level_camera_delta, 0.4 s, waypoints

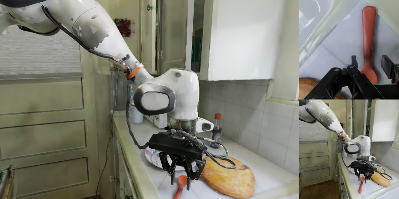R 98 350 435, 1 100 -2, -88 2 47, 45. Camera 376, 0 20 98, 100 0 0

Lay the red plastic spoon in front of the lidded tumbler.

R497521498501498502501
